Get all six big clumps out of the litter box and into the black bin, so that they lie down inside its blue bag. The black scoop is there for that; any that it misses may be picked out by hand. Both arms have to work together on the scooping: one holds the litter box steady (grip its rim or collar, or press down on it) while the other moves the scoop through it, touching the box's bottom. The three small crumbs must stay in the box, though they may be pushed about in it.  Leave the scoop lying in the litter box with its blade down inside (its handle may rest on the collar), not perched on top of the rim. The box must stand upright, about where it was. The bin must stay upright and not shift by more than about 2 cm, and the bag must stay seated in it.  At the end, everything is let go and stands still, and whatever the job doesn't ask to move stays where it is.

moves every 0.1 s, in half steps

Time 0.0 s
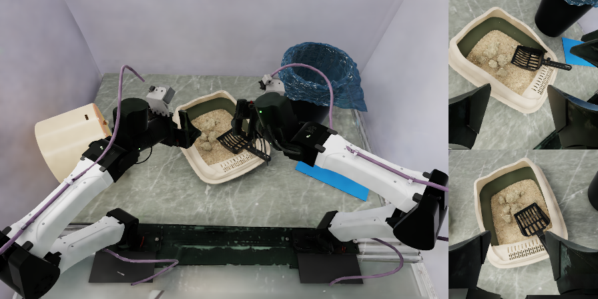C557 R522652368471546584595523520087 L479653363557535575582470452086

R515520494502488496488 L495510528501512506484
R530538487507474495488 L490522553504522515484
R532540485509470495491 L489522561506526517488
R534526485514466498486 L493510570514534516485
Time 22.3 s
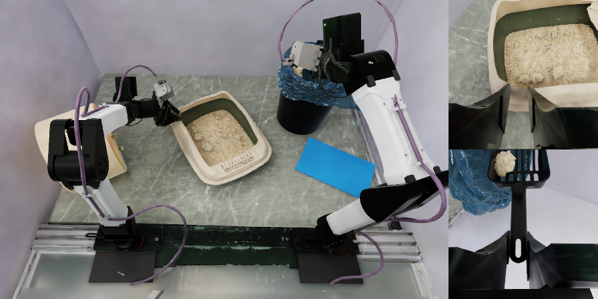C557 R586617389529553580504416554022 L467681398585535539539507408025

R507456491466424366490 L492548477479494506500
R503464494476446401490 L492548477479494506500
R500470496487466436490 L492548477479494506500
R500474496510506503490 L492548477479494506500
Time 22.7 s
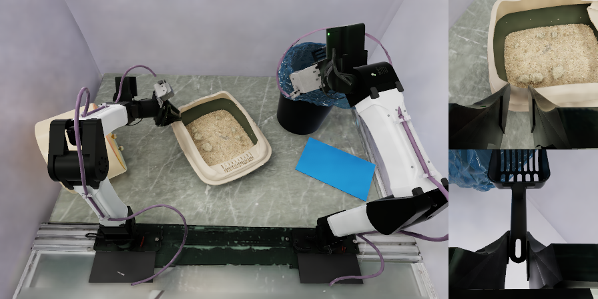C557 R586614389528550582455432557022 L467681398585535539539507408025

R503482492524536555490 L492548477479494506500
R505486490538560595490 L492548477479494506500
R503486490544572617490 L492548477479494506500
R504496484545578627490 L492548477479494506500
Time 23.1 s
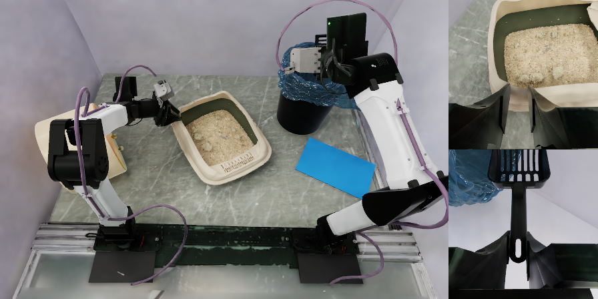C557 R586612391528547584488415552022 L467681398585535539539507408025

R504502478544580633490 L492548477479494506500
R505506476544580635490 L492548477479494506500
R505508476544580637490 L492548477479494506500
R502508478543580639490 L492548477479494506500
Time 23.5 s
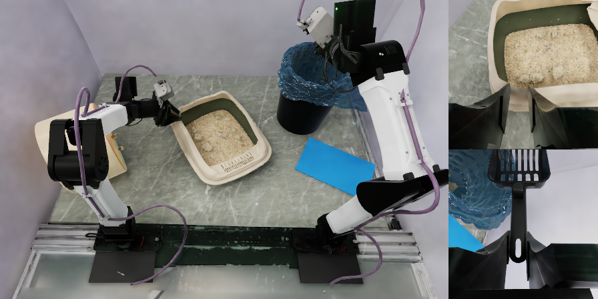C557 R586611390531546583561424520022 L467681398585535539539507408025

R496508481543578641490 L492548477479494506500
R492510485531556606490 L492548477479494506500
R490510485519536568490 L492548477479494506500
R487510487506518537490 L492548477479494506500
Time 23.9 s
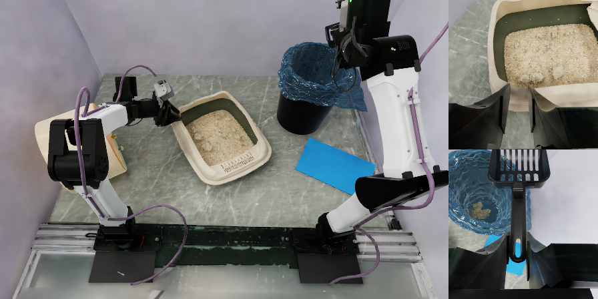C557 R587612390531547583591459489022 L467681398585535539539507408025

R490506485502508520490 L492548477479494506500
R494504485499504512490 L492548477479494506500
R495502487499502508490 L492548477479494506500
R497500488499502506490 L492548477479494506500
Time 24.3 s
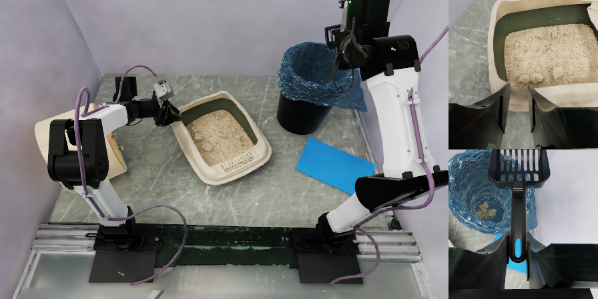C557 R586613389531549582593465486022 L467681398585535539539507408025

R499496490 L492548477479494506500
R501492492 L492548477479494506500
R501490494 L492548477479494506500
R502490496 L492548477479494506500
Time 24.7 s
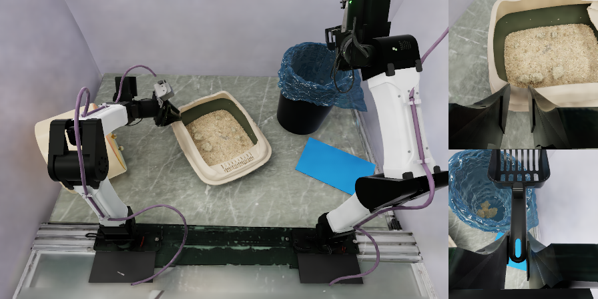C557 R586613388531549581593466485022 L467681398585535539539507408025

R500494498 L492548477479494506500
R502496498 L492548477479494506500
R500496498 L492548477479494506500
R502496498 L492548477479494506500
R502496498 L492548477479494506500
R502496498 L492548477479494506500
L492548477479494506500
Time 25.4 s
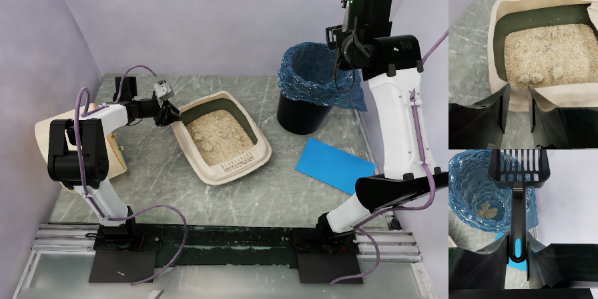C557 R586612388531549582593466485022 L467681398585535539539507408025

L492548477479494506500
L492548477479494506500
L492548477479494506500
L492548477479494506500
R473506487496496504490 L493550475479494506500
R447512472491490507490 L491550475479494506500
R424518460489488511490 L491552475479494506500
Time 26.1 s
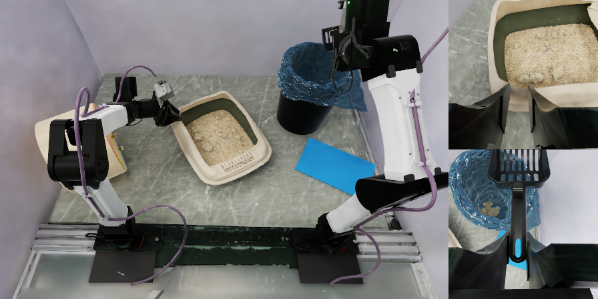C557 R582612387527550582594467490022 L467681398585535539539507408025

R434518461489490511490 L491552475477494506500
R436522463489492513490 L491552475477494506500
R435524467489492513490 L491554475477494506500
R419524467490488515490 L491554473477496506500
